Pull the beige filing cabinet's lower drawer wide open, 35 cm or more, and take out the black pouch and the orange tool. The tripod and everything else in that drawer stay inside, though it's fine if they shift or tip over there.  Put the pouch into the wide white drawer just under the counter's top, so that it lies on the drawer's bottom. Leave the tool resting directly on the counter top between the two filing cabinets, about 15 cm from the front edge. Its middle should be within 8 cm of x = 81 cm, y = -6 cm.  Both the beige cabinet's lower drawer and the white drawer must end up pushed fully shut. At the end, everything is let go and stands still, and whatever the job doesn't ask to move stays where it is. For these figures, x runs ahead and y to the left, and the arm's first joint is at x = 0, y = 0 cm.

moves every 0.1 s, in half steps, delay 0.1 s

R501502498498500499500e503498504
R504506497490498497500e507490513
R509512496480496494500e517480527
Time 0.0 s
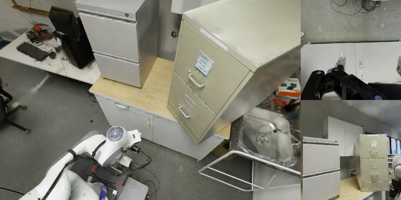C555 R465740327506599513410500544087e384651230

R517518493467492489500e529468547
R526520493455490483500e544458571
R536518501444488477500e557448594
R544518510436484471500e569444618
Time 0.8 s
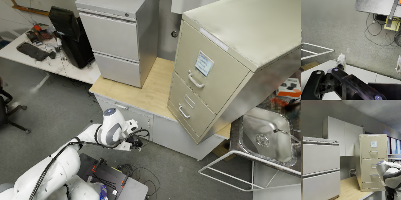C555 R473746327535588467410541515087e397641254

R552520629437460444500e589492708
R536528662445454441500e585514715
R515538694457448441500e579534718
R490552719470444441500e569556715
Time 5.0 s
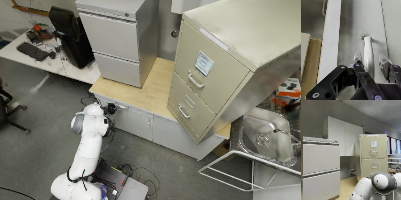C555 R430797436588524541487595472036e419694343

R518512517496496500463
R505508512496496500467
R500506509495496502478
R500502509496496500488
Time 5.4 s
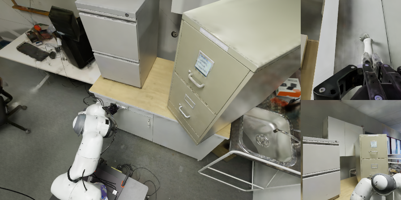C555 R432799437588524541487595472012e420695343

R500502509496496500488
R500502509496496500488
R500502509496496500490
R500502509496496500490
R500502509496496500490
R500502509496496500490
R492502489496496500490
R483502468496496500490
R471502439496496500490
R460502413496496500490
R451502392496496500490
R444502375495496502490
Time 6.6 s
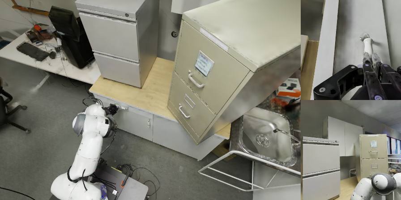C555 R430799433588523542488595472012e420693343

R441502367494498503490
R441502364494498503490
R438502365495498504490
R440502366495498504490
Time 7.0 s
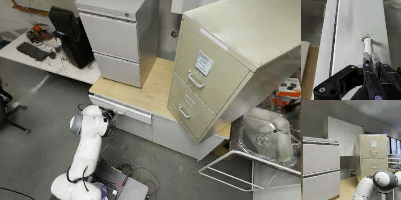C555 R424799419588522541489595472012e419689342

R439502368495498504490
R439502368495496504490
R440502369495496504490
R440502371495496504490
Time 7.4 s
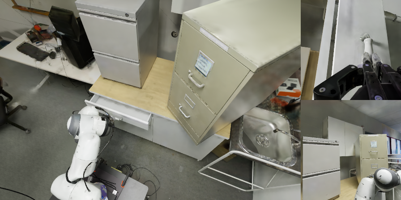C555 R419799405588522541489595472012e417686341

R441502376495496504490
R445502387495496504490
R451502400495496504490
R457502414495496504490
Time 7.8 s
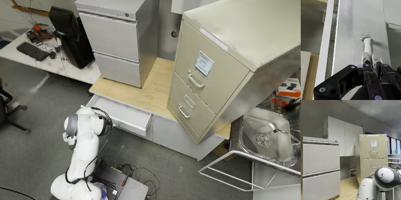C555 R413799392588522541489595472012e415684340

R461502428495496504490
R466502437495498504490
R469502443495498504490
R469502447495498504490
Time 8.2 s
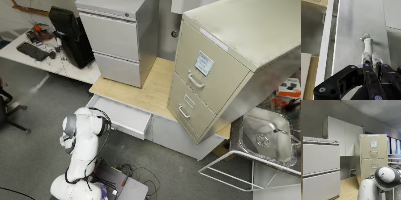C555 R411798386588523542489595472012e413684340

R471502448495498504490
R470502450495498504490
R470502450495498504490
R471502453495498504490
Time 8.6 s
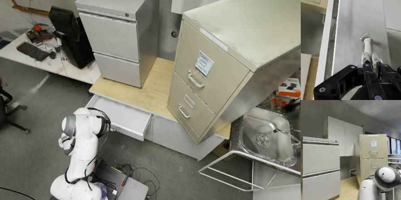C555 R410798383588523542489595472012e413684340

R475502457495498504490
R477502463495498504490
R477502467495498504490
R478502468495498504490
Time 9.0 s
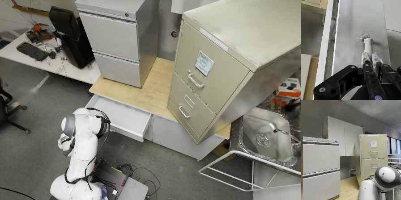C555 R409798382588523542489595472012e412684340

R478502468495498504490
R478502468495498504490
R478502468495498504490
R478502468495498504490
R478502468495498504527
R478502468495498504527
R478502468495498504527
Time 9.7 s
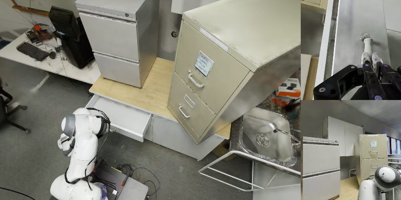C555 R408799381588524542488595471022e412684340

R490500472496500503517
R500498482499500502508
R509496491
R512492499
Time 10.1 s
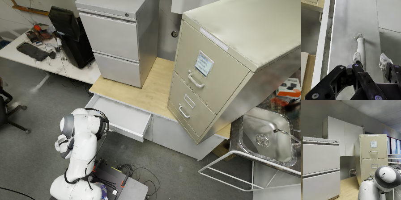C555 R405800378587526543487594469039e411683340

R512492504
R512492504
R508496502
R506498501
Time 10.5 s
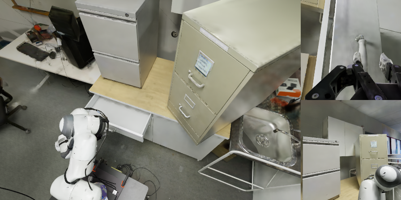C555 R406799378587526542487595470039e411682340

hold
R492502480
R482502461
R479468446
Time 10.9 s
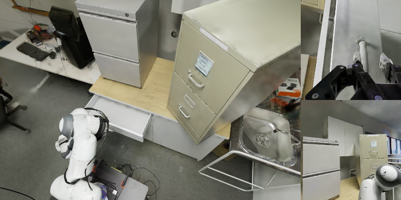C555 R407799376587526541487594470039e411681339

R477434440
R490388459
R509356480
R524344497
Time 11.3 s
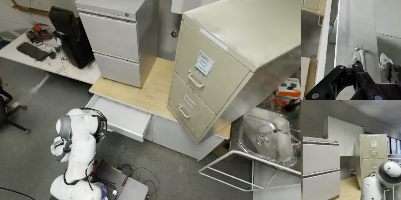C555 R404789368587527541485594470039e411673333

R534344504
R531370505
R524390506498496495500
R512428504498496495500
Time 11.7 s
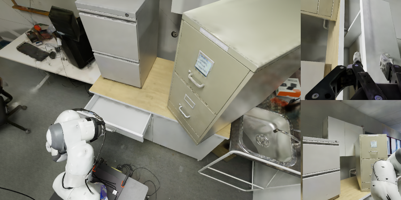C555 R409770368588527540485594471039e414658319

R502456505498496495500
R494476506
R491488509
R488492510
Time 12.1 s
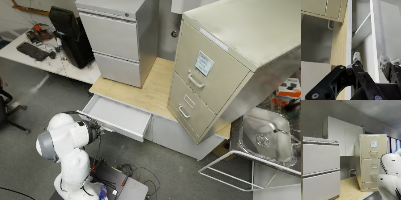C555 R411766367588524541487595471039e413652311

R487492511
R488492510
R493494510
R495496509
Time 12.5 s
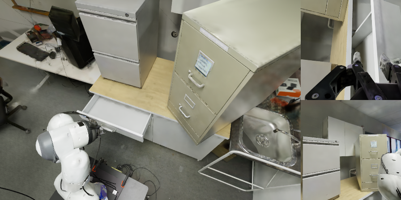C555 R410765368587525542488595470039e413652311

R497498505
R498500504
hold
hold
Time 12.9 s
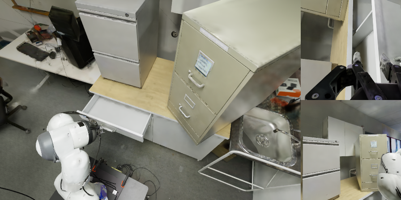C555 R409765369587525542487595470039e413652311

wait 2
R506498510500502500500e507504504
R528486542504510502500e521508507
R568468586506522501500e543514509
R622444633509536500500e569522511
R693424661512548499500e592530515
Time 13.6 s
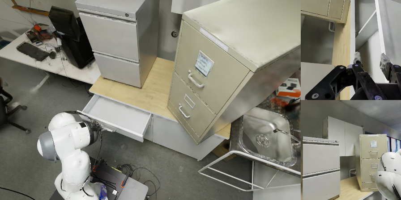C555 R416759377591523536486596474039e417652311

R660448621508538502500e578528514
R710438611509544500500e591536512
R765420593510552494500e598542507
R709434568508538493500e573534507
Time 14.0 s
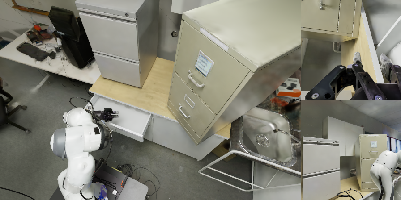C555 R448746395597520513482597484039e429655310

R765420543506548492500e585538498
R800406505505554487500e591542491
R730426497504540488500e568534495
R751422466502544488500e573536487
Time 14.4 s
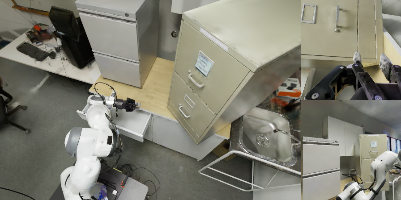C555 R491731397598514487485599492039e440659307

R742422440500544487500e569536485
R727420426499542486500e561534483
R673440438498532490500e548528487
R597468467499518493500e530522498
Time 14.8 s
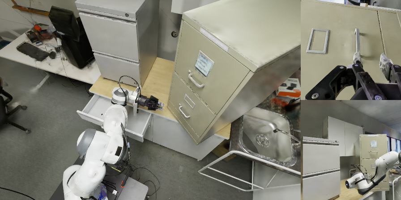C555 R527719385593509465489599495039e449662304

R532490499498504495500
R498498517
R490498519498496495500
R492496516498498495500
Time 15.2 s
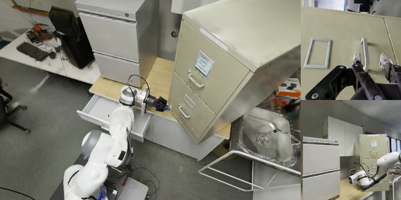C555 R532718383592509462489599496039e452663303

R495496513498498495500
R499498511
R503500506
R505500503
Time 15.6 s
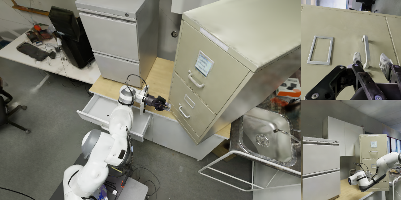C555 R531718385593507463490599495039e452664303

R504500500
hold
hold
hold
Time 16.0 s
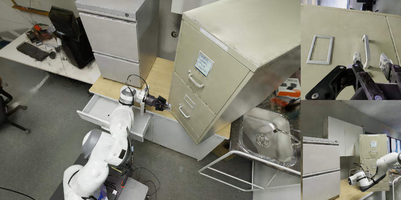C555 R531718385592507463491599495039e452664304

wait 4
R518504491
R535508485
R561514475
R581520471
R576522477
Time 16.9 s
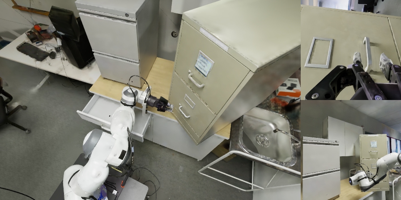C555 R537718382592505461492600494039e453665303

R573520478
R566520483
R559516486501496503500
R555512486501496503500
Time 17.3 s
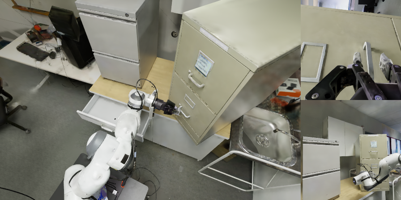C555 R547721377592505461493600495039e456666301

R538510493500496504461
R522508501502496505461
R511506506502496505464
R507506508500494504475
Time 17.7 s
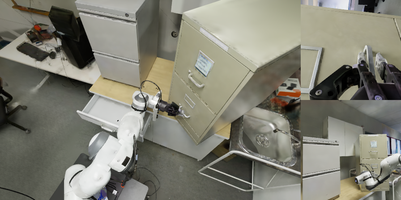C555 R552721375592505461492600495015e457667300

R505506507500496504485
R505502507501494503490
R505502507501494503490
R505502507501494503490
R505502507501494503490
R505502507501494503490
R505502507501494503490
R505502507501494503490
R488502498501494503490
R473502488501494503490
R446502474501494503490
R420502458
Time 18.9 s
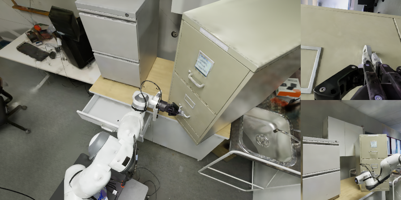C555 R552721375592505461492600495010e457666299

R410502452
R391502440
R377502433
R368502428
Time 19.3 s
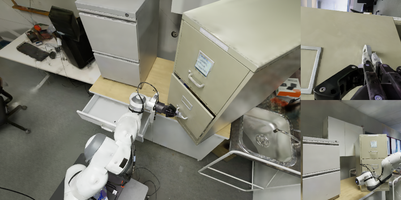C555 R545722371592506462492600495010e454661296

R386502437
R383502435
R381502435
R374502431
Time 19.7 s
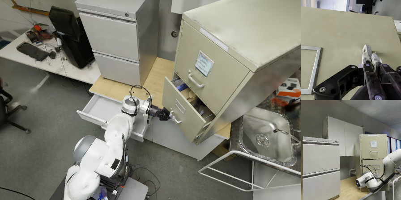C555 R534721365592507462491599496010e447655292

R390502442
R387502440
R385502439
R380502436
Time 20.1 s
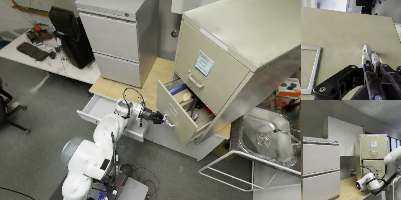C555 R523721359592507462491599495010e438649289

R396502445
R392502443
R387502440
R380502436
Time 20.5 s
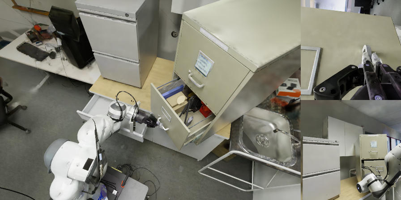C555 R513721353592508462489599496010e425644287

R397502447
R391500445498498495490
R390500444498498495490
R384500441498498495490
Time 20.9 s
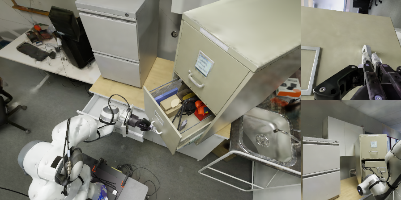C555 R502721347592509462488599496011e405641286

R400500449498498495490
R398500448498498495490
R397500447498496495490
R393500446
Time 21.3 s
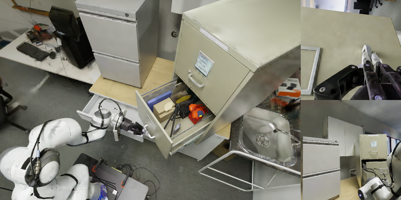C555 R491721340592508461489599496010e387642282

R410502457
R406502455
R403502453
R397502450
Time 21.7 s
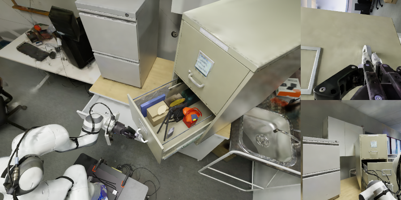C555 R481721334592507461490599495010e376644274

R415502460
R410502457
R406502455
R401502452
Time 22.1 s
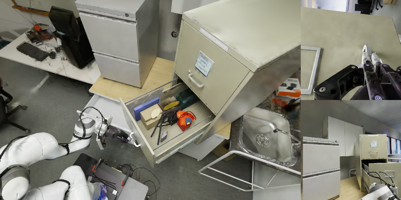C555 R470721328592507462491599496010e368648264

R417502460
R422502463
R430502470
R437502473e490520438
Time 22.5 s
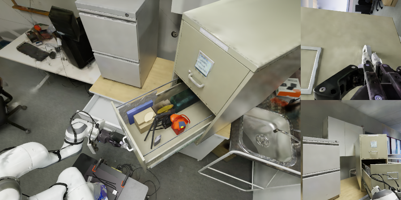C555 R461721322592506462491600495010e365650255

R442502476e495516445
R449502480
R457502484
R461502488
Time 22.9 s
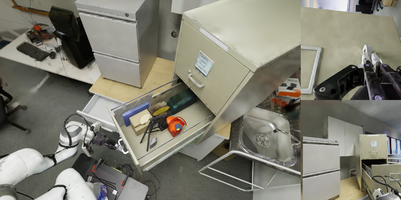C555 R455721319592506462492600495010e365652249

R463502489
R463502489
R463502489
R463502489
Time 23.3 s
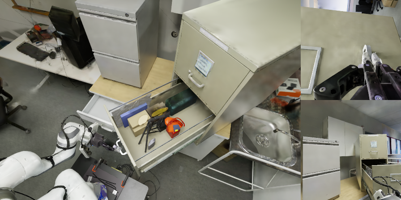C555 R453721318593506462492600495010e365652246

R468502492e501508478
R472502494e500506482
R477502497
R479502498
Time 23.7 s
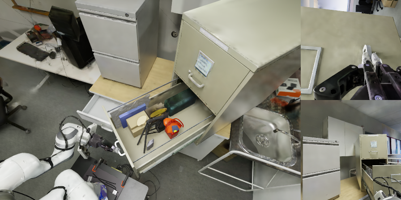C555 R451721317593506463492600495010e365652245

R480502499
R480502499
R480502499
R480502499
R480502499499500502526
R480502499499500502526
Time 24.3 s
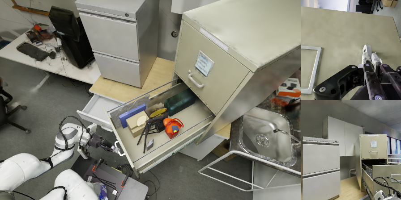C555 R451721317593506463492600495011e366652244

R480502499499500502525
R487504491499502502516
R495504488497504501506
R501502489
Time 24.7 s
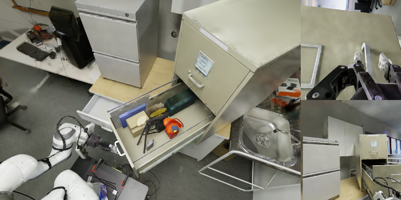C555 R448722318593507464490599495037e366652243

R504500493
R506498494
R506498497
R505500498
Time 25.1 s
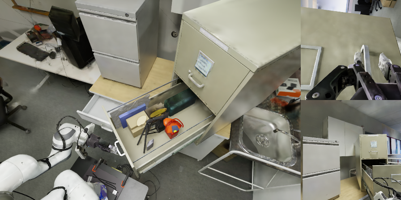C555 R448721317593507463491599494037e366653243

hold
hold
R481498510
R459496517
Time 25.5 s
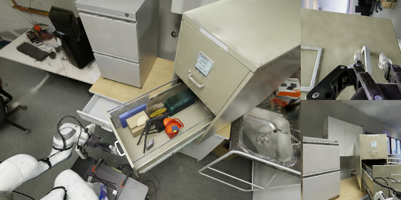C555 R449721316592506462491599494037e365653244

R440466523512502502500
R429436528522506505500
R447404519534510509500
R469382506541512513500e507528431
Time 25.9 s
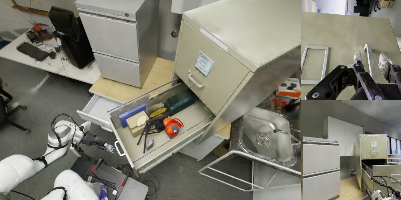C555 R440715320592509461491600502037e364655240

R492370494546514515500e509532423
R503368486548514516500
R508366484548512516500
R510366485547512514500
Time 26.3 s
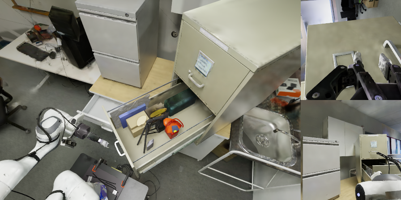C555 R440696319587525459485595527037e363660232

R510366485547514514500
R512366486547514514500
R515366488547516514500
R518366487546516515500
